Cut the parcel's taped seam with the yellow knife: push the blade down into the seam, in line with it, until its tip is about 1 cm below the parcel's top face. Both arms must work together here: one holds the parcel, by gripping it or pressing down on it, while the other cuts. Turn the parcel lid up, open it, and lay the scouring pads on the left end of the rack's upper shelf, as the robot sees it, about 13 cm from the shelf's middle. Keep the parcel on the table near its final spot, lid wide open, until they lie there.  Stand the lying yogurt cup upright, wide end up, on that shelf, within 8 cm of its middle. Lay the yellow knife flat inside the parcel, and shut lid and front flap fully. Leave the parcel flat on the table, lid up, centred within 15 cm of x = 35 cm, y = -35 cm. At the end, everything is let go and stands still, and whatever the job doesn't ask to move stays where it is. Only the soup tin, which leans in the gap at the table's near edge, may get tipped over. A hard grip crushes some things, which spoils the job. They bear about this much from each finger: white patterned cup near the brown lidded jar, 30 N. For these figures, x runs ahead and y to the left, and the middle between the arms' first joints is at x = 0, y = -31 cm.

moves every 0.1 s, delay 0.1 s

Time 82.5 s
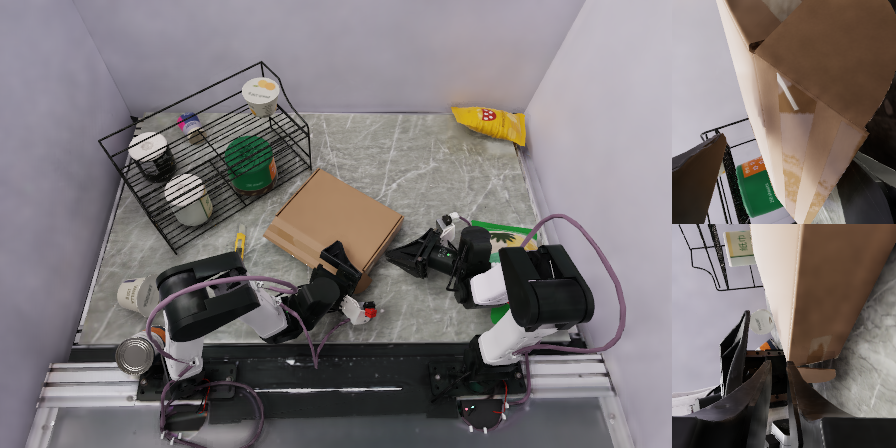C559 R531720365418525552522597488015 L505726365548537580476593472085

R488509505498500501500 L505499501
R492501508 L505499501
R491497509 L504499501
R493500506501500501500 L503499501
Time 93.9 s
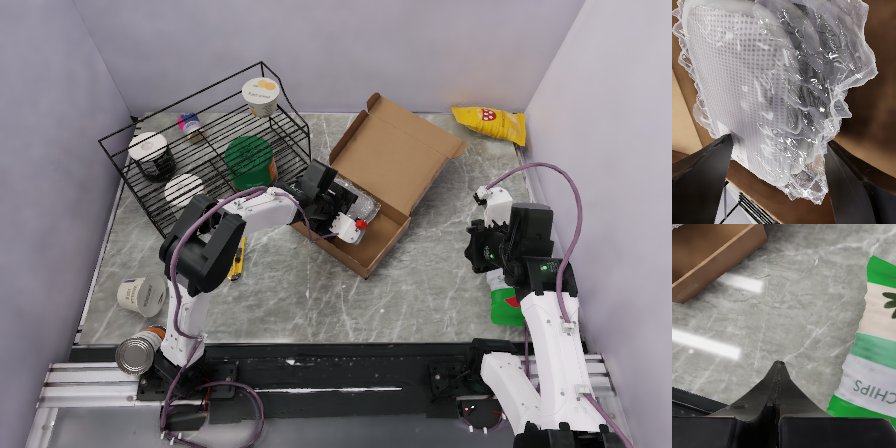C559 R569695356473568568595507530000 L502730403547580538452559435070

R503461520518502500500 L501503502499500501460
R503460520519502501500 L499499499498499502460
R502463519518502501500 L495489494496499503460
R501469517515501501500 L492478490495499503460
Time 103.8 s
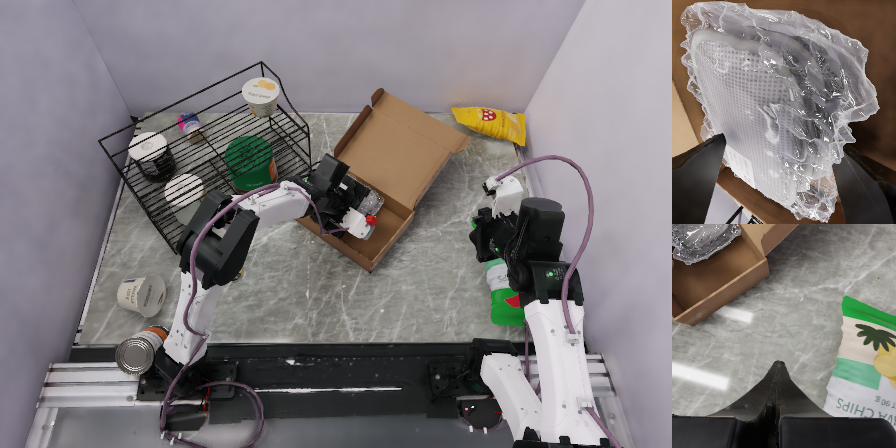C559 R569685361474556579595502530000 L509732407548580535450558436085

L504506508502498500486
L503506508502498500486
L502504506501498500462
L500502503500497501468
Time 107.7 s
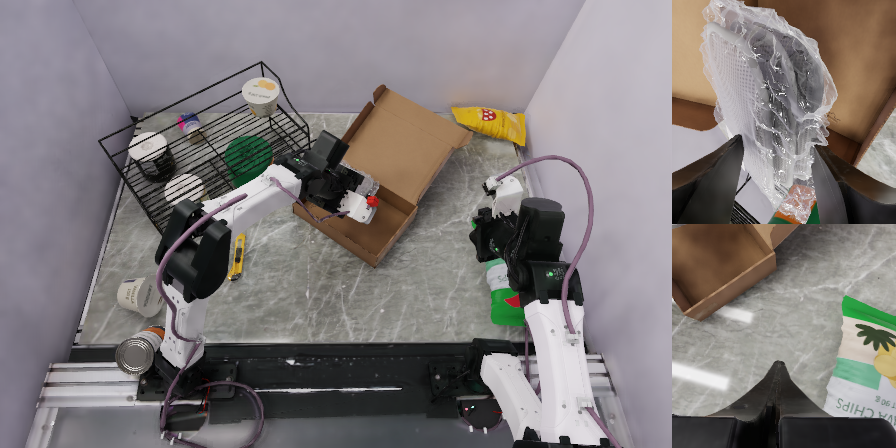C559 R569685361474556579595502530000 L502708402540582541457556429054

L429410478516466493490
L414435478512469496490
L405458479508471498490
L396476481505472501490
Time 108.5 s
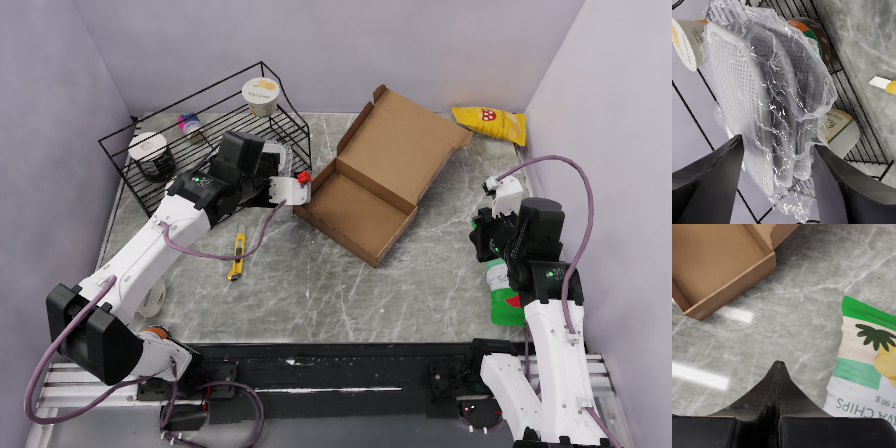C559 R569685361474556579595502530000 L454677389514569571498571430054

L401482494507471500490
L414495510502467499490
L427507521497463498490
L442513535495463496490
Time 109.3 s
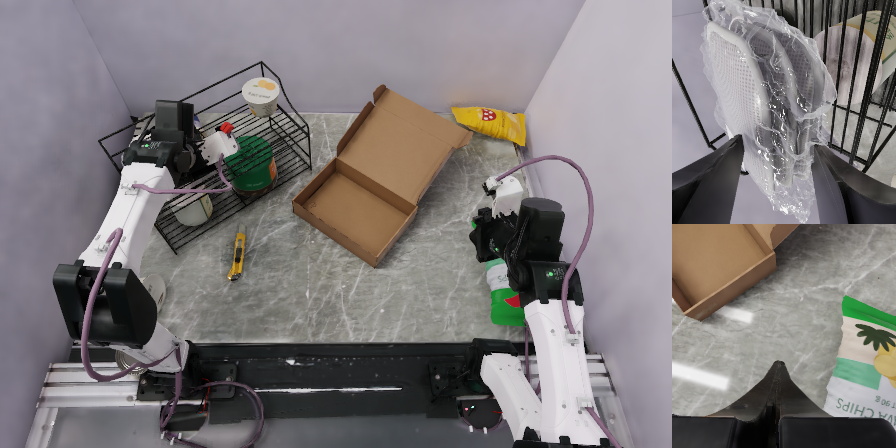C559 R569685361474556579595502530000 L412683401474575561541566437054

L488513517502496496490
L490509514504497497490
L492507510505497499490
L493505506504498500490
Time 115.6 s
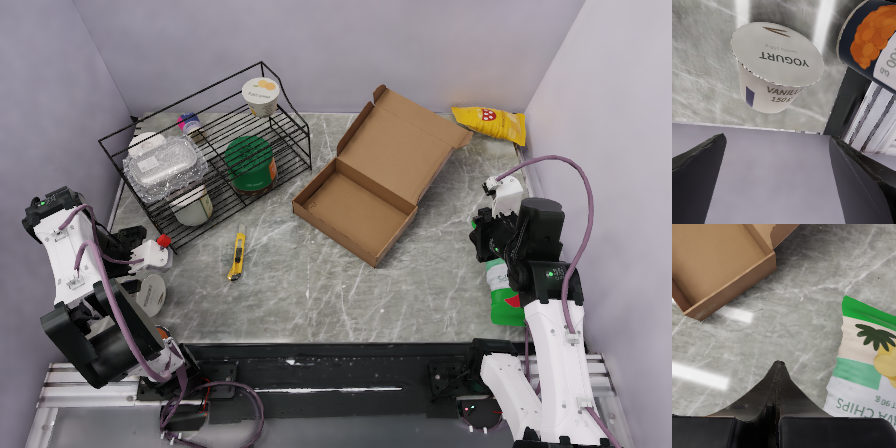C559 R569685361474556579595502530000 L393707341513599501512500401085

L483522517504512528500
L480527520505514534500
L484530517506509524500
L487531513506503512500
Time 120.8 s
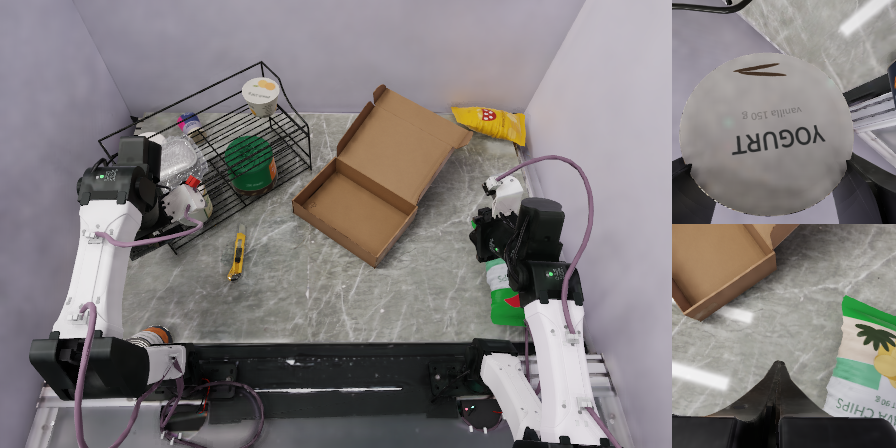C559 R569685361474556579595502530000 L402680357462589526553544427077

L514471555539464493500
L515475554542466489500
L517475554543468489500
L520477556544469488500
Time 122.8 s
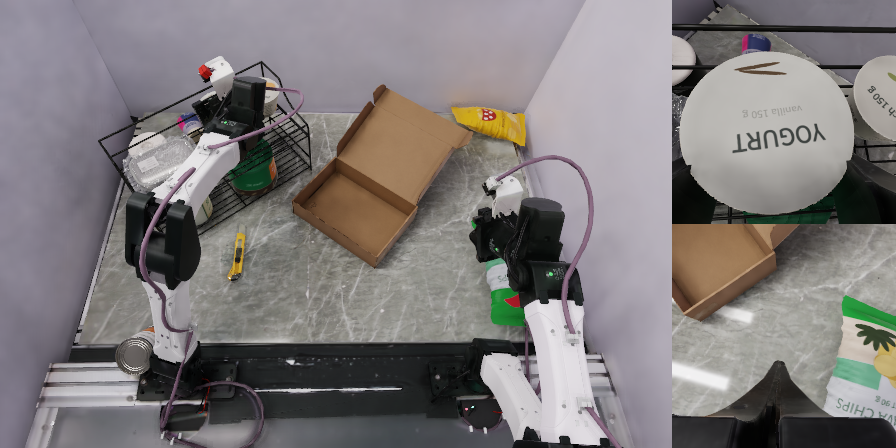C559 R569685361474556579595502530000 L435683437449540576581494558077

L486535513505496500500
L487531509504496500500
L488526505502497501500
L489516504503497501500
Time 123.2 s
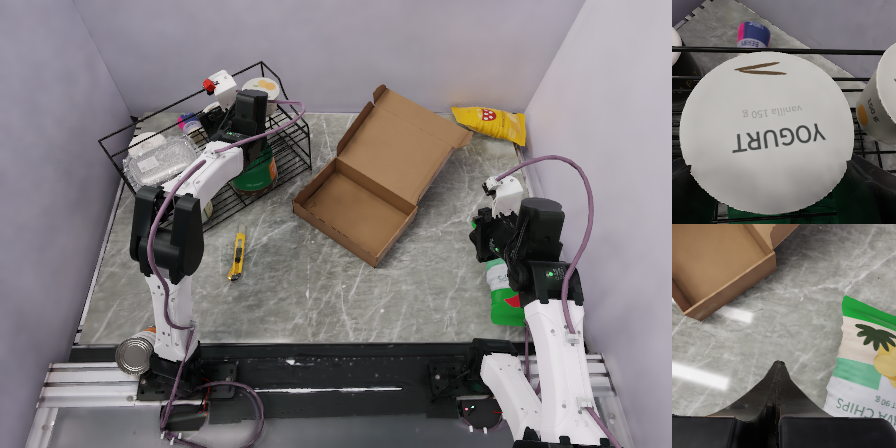C559 R569685361474556579595502530000 L434693439448540575580494559077

L490509504503497501500
L490505505504497500514
L490505504503497501509
L490505504503497501508
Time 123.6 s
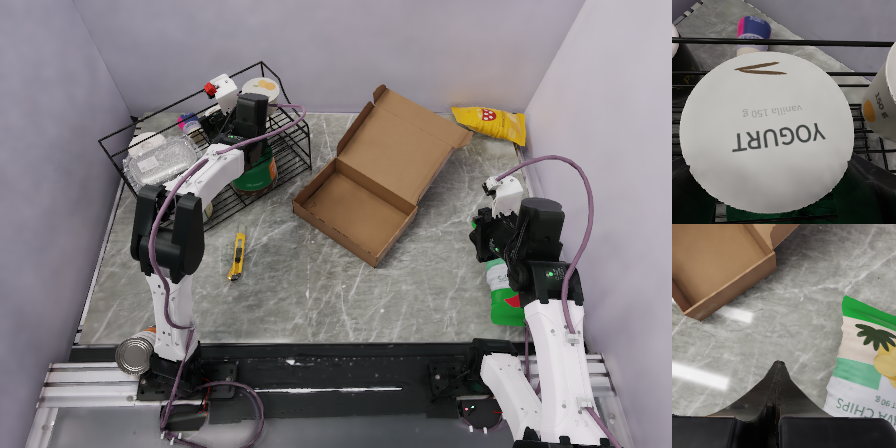C559 R569685361474556579595502530000 L433695439448540575580494559078

L490506504503497501500
L490506504503497501500
L491506503502498501500
L495503502
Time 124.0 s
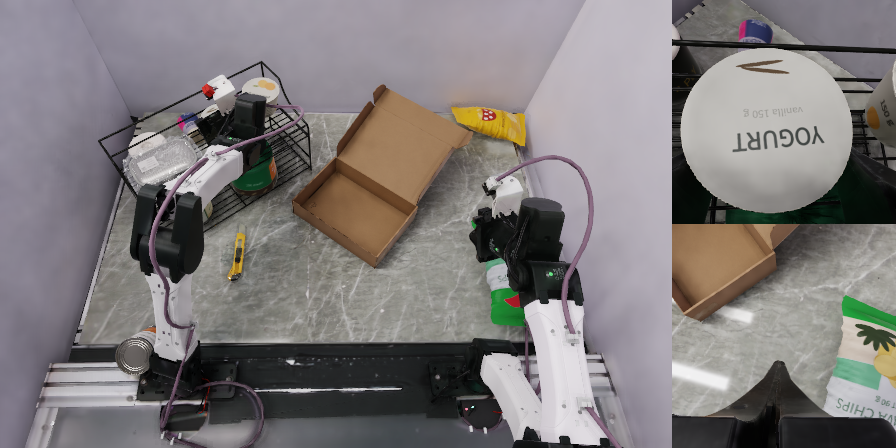C559 R569685361474556579595502530000 L432696440447539575579492560085

hold
hold
hold
hold
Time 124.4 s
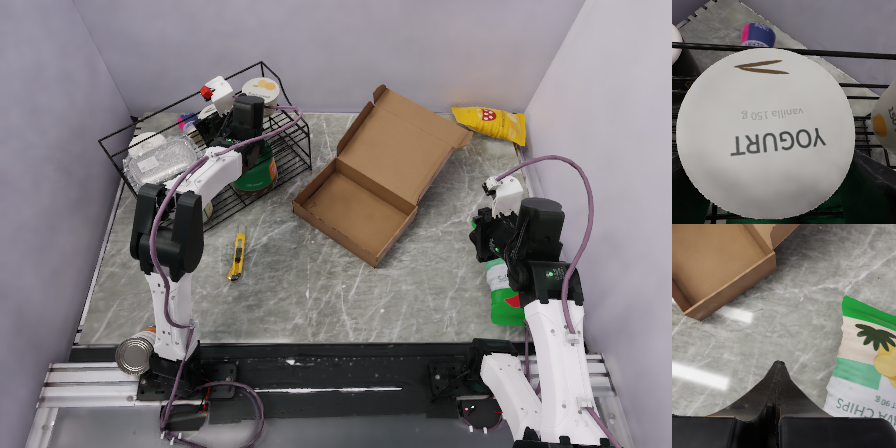C559 R569685361474556579595502530000 L431696440446537575579492561085

hold
L504497493498500500500
L508494487
L511491481496500501500
L512487476494500502500
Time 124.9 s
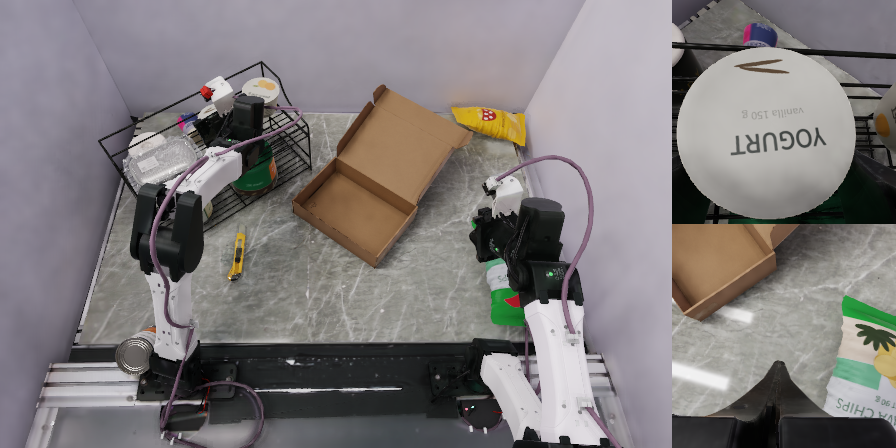C559 R569685361474556579595502530000 L430697440445538574578494562085

L517476469489503504500
L520465463486505506500
L525446462489510504500
L530431463493514501500
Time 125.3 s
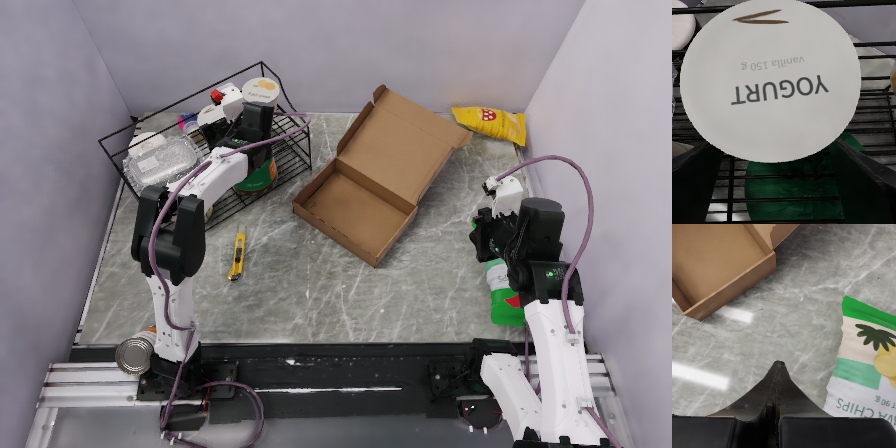C559 R569685361474556579595502530000 L434698433444545570580506559085

L534428453497521497495
L538432443498527493495
L536455425495531491482
L533481411491532492485
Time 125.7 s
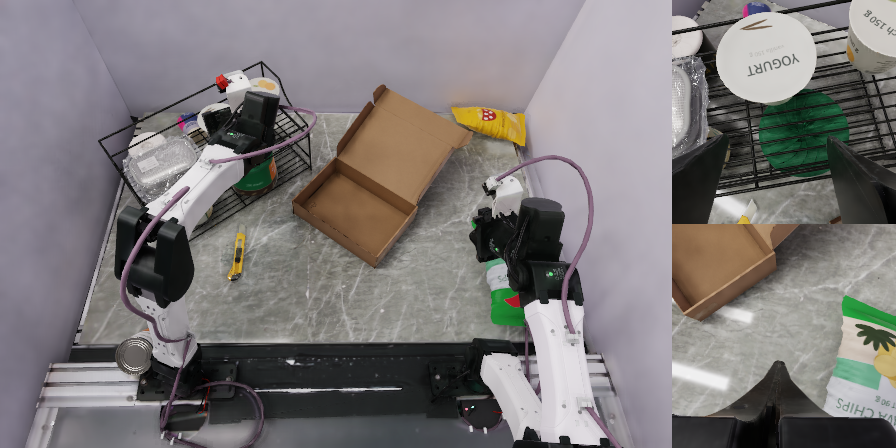C559 R569685361474556579595502530000 L443680421457547577589507545079

L526510406488531493479
L521526407487530495488
L511539413488524495492
L503544419490519496500
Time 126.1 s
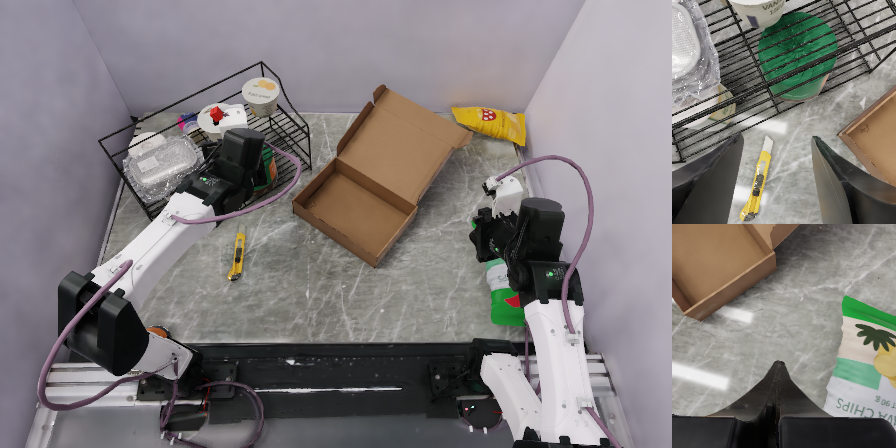C559 R569685361474556579595502530000 L448679397478554581597504523057

L499551429492516495500
L499555436493516495500
L501554461499512494500
L506549484504508494500
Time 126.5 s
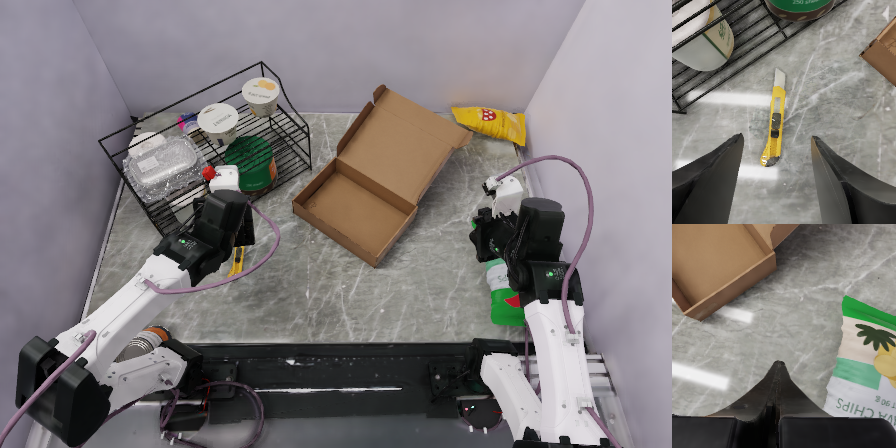C559 R569685361474556579595502530000 L444699370491563577600505508056

L507544497503505496500
L505542498499503498500
L507522501500503497500
L509507502501503496500
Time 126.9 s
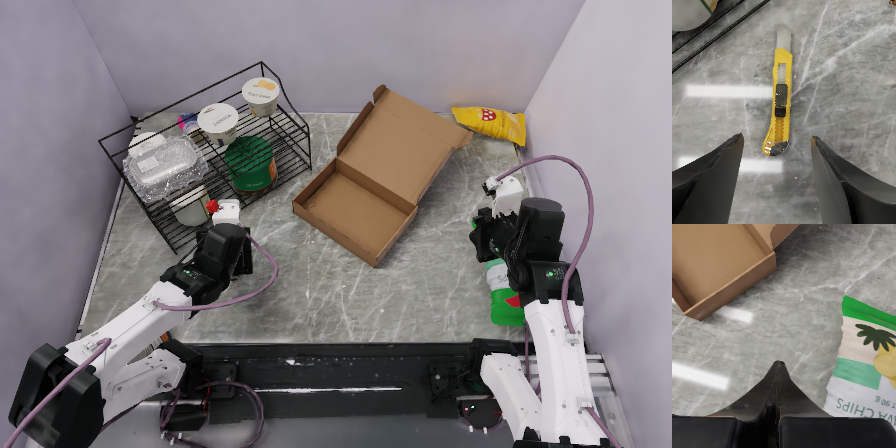C559 R569685361474556579595502530000 L443717365492566575600506505056

L510496504502503496500
L509494503502503496500
L508496502501503496500
L508496501500503497500
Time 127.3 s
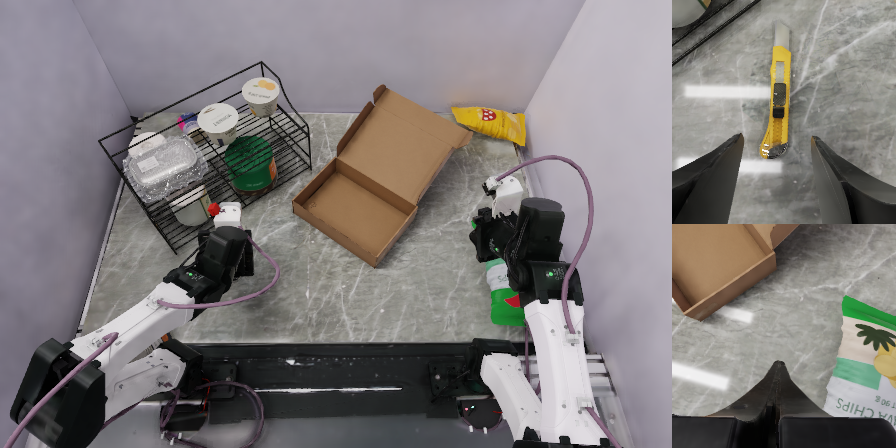C559 R569685361474556579595502530000 L443718366493565576600505504056

L507497501500503497500
L505497500
L503497501
L502496501
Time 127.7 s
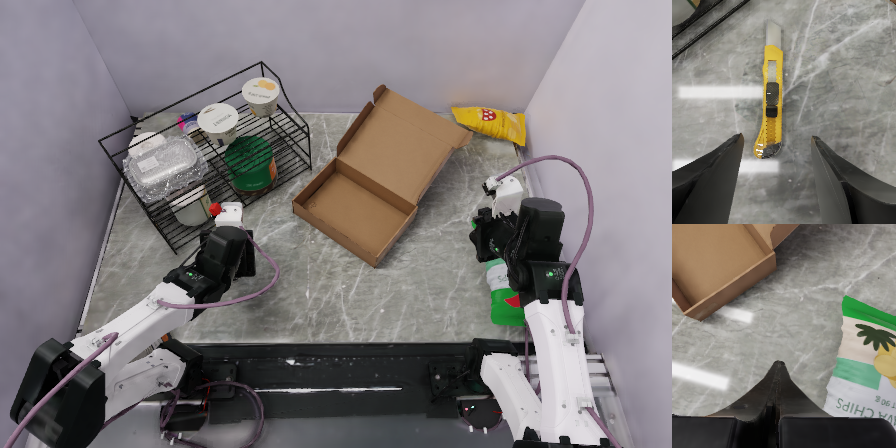C559 R569685361474556579595502530000 L445718365496566575600503502056

L501496501
L500496502
L500496502
L500496502
L500496502
L500496502
L500497501
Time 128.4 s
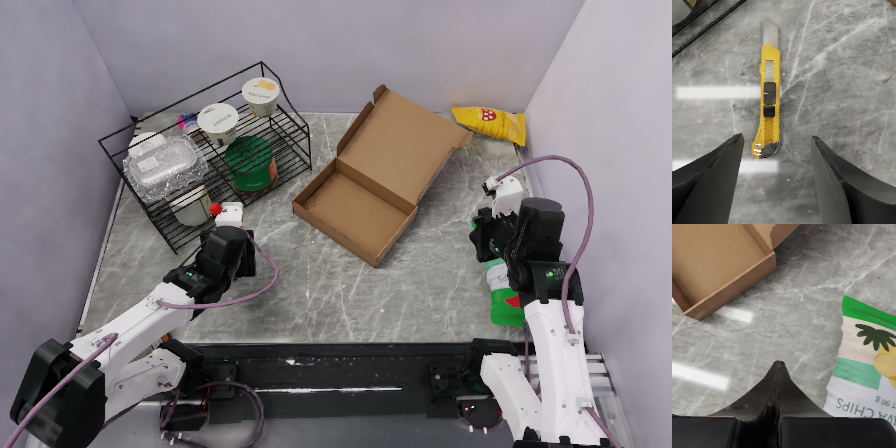C559 R569685361474556579595502530000 L445718366497566575600502501056

hold
hold
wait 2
L500500510506500499495
L501499521511501498495
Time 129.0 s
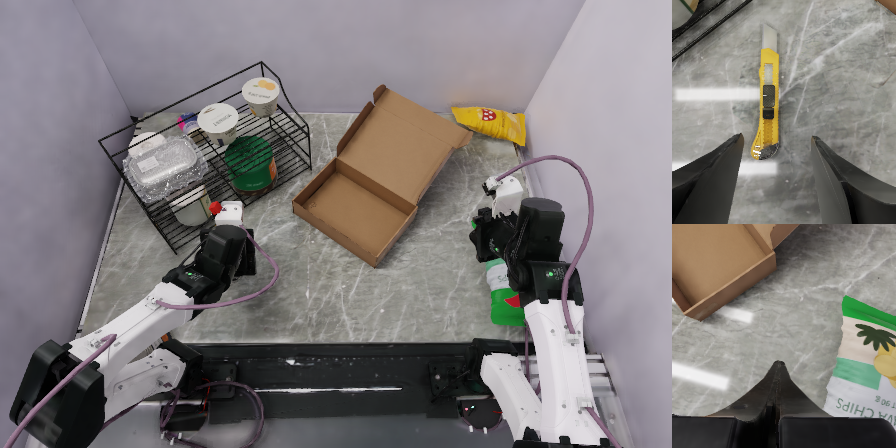C559 R569685361474556579595502530000 L445717366498565576600502501056

L499506531516502497487
L495519534517503498490
L494532526512503499489
L496533521509503500495
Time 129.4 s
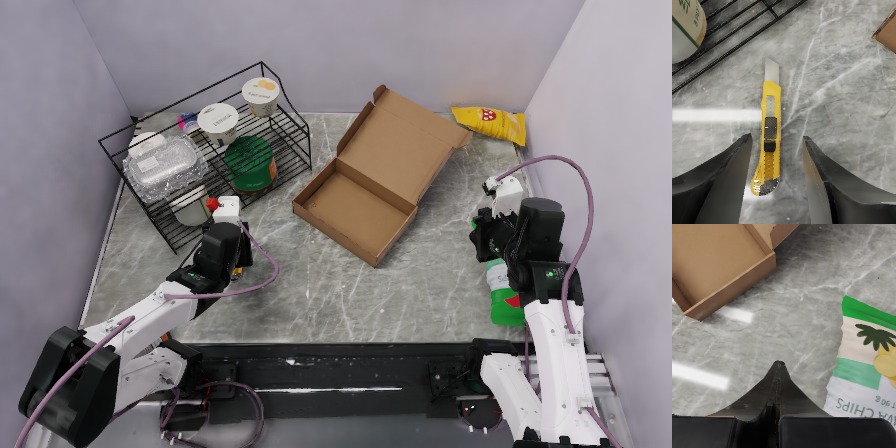C559 R569685361474556579595502530000 L443720374498556583600501502042

R502496514504495501500 L500527515506503499500
R504493529508491501500 L501526510502502499500
R511493551511487501500 L499525501499502500500
R514494567514483501500 L498526494496501501500
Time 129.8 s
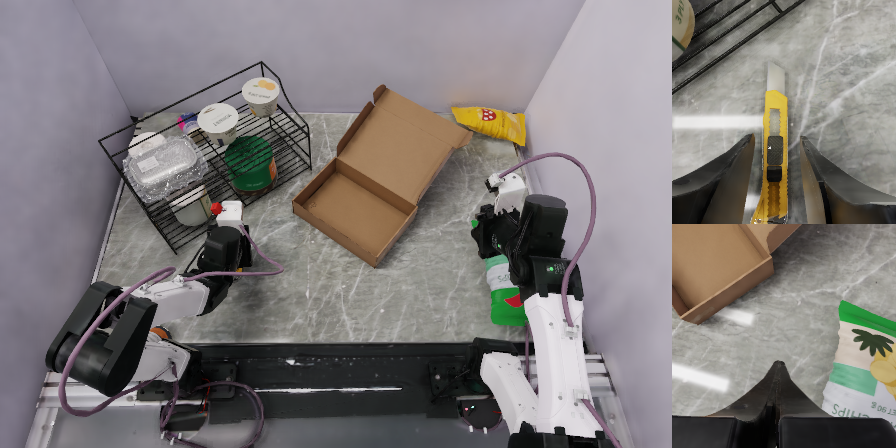C559 R571685363473555579595502530000 L442728378498554584600502501038

R515496574514482502500 L497521491496501501461
R516493575516482502500 L497516490497501501461
R515487575518482502500 L497513490498501500475
R516482574520482501500 L497512490
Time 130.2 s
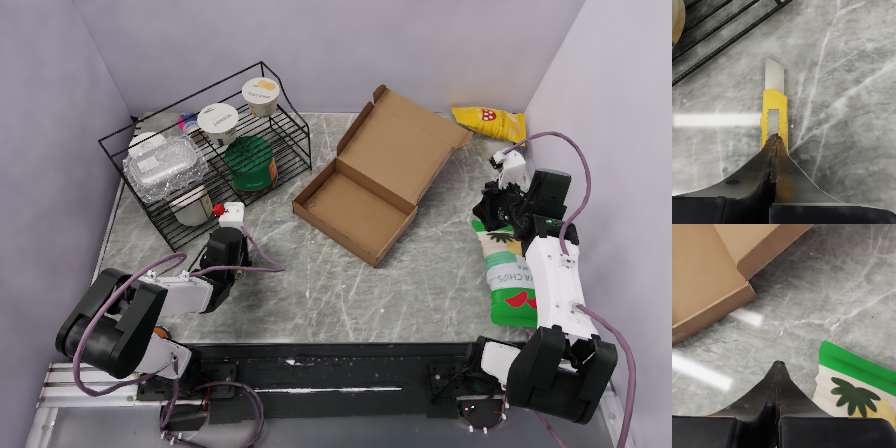C559 R577694382463555575592508539000 L443732379498555583600502501000

R516484574519483502500 L497512490
R516489572517484502500 L497512490497501501500
R517492570516485503500 L495510483492500503500
R517493569516485503500 L494507475487500505500
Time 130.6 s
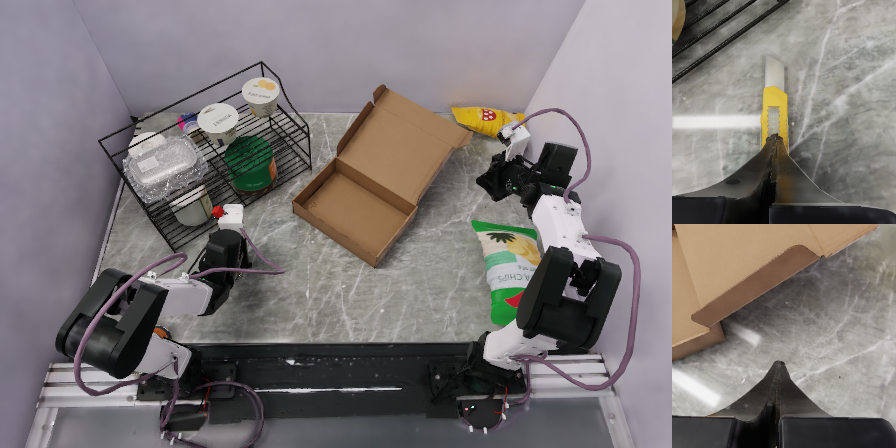C559 R584697407451545574585507552000 L442732379499554584600502501000

R512494562513488502500 L495490469485499506500
R505496555510491502500 L497473467485499506500
R498493534507494501500 L505454485495499502500
R495489518506495500500 L511441503505499497500
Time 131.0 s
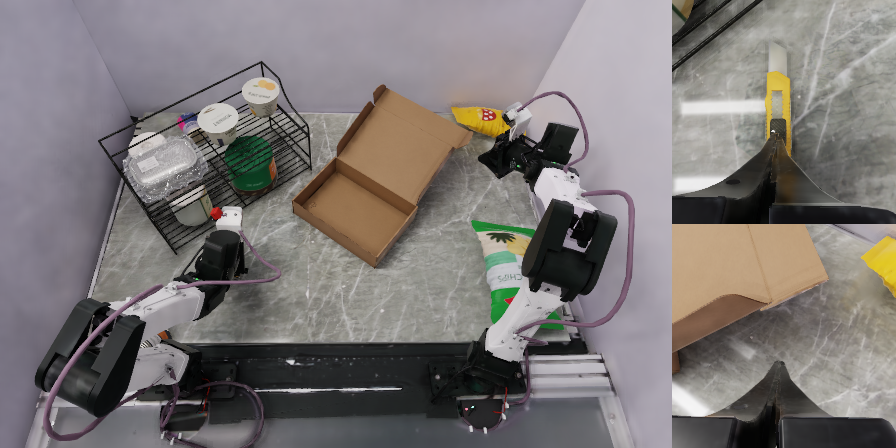C559 R589701426444538574581505558000 L442727373498560580600505499000

R494487506505496501500 L507461505504498497500
R493486504505496501500 L503482501
R494486504504496501500 L501493498
R494487503504496501500 L501494499
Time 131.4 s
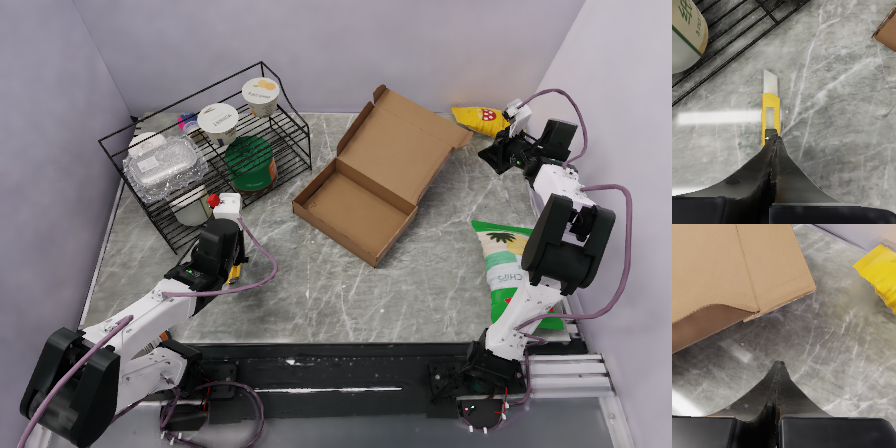C559 R590701428444537574580504559000 L444717374499557582600503499000

R495489502503497500500 L502492500
R496494501 L502490502
R497498500 L502490502
R499498500 L502490503503499499500
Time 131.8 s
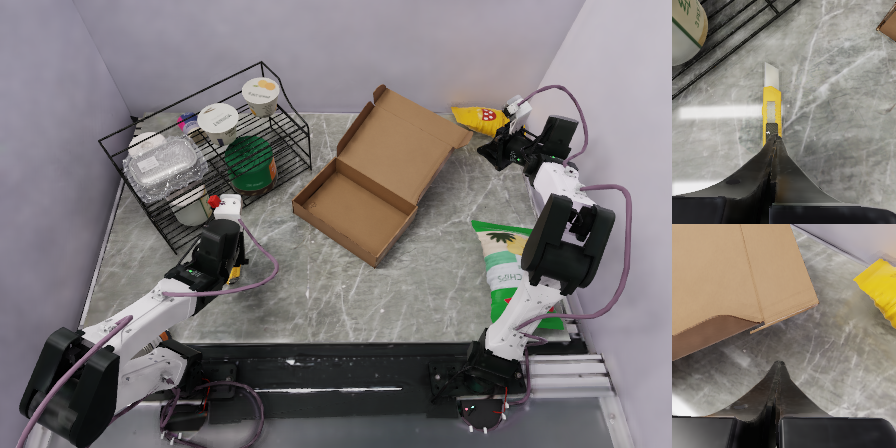C559 R588698429441534573579503562000 L444717373498559581600503500000

L501494502
L500498500
hold
hold
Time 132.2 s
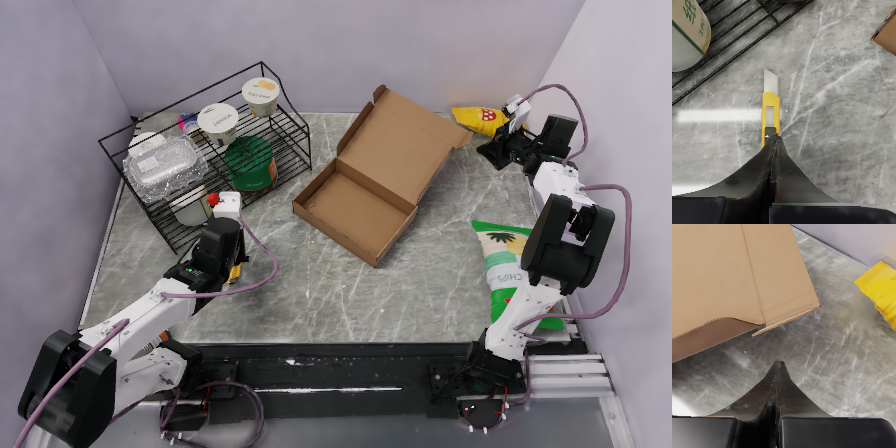C559 R588698429441534573579503562000 L444715374498557582600503501000

hold
R494500505 L499502502505500499517
R488499510500501500500 L499503504510501498517
R483499513 L496509501512501498533
R483502515 L493516497511501499519
R490504513498503500500 L494519499510501500520
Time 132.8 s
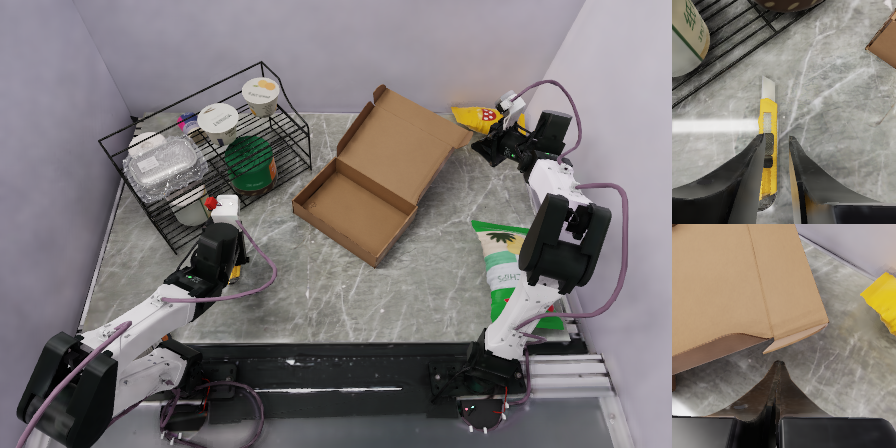C559 R583696431440533572577501564000 L444716374500551586600500500027

R496506511498504501500 L496518504511501499509
R499507510498504501500 L497522509509501499500
R498507509498504501500 L496527510506501500500
R498507509498503500500 L496527509503501501500
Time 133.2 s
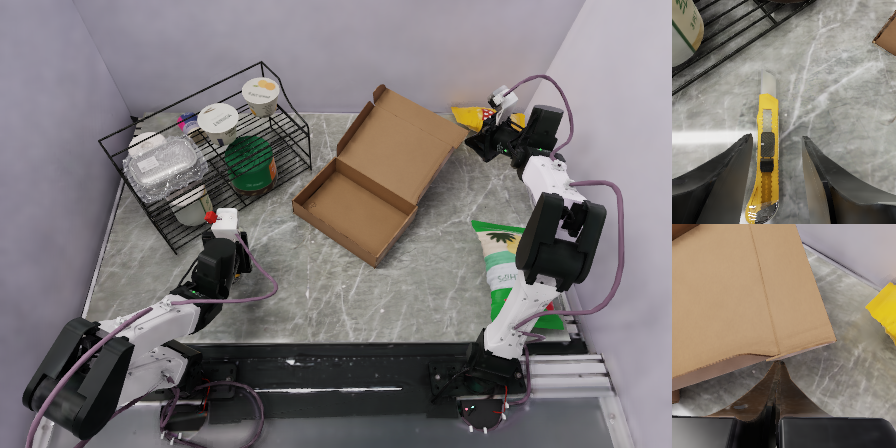C559 R580695433439533572577502564000 L443722373501546589600499500042

R497506509498503500500 L498524507502502501500
R500506508 L498521501499502502500
R502508506498503500500 L496522495497502503500
R510510498498502500500 L495517492497502502500
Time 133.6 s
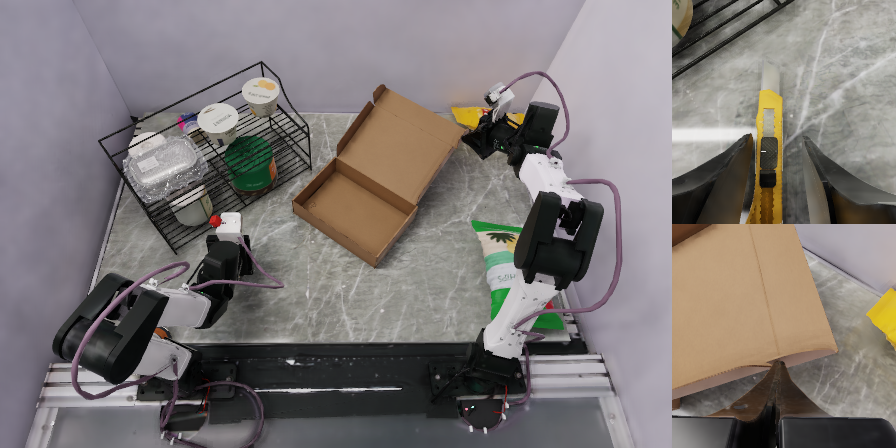C559 R578694434439533572577501564000 L443731376499548588600500501042

R518511491 L495514492497502502500
R522510487 L495510492498502502460
R524511484497502500500 L496508494498502502460
R518511484497502501500 L496509493498502502471
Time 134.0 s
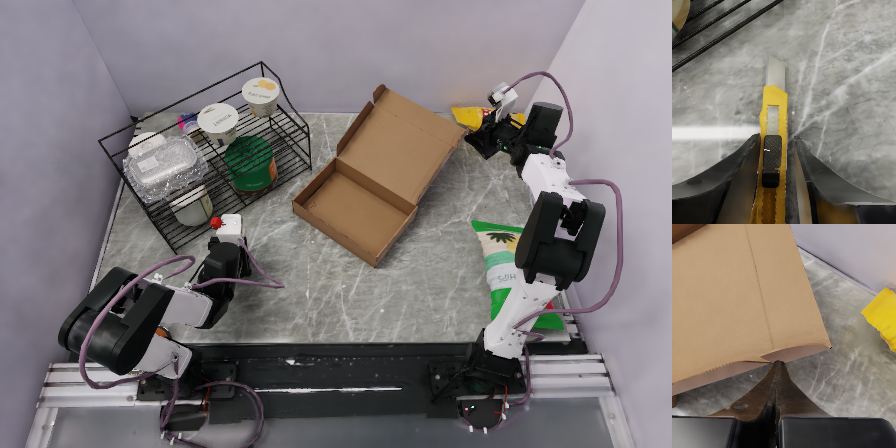C559 R581694434440533573578501563000 L442733376499548588600501501023

R508511486497501501500 L496509493498502502483
R501508488497500501500 L496509493498502502483
R499504491 L497509494497501502483
R500502492 L494510488492501504490
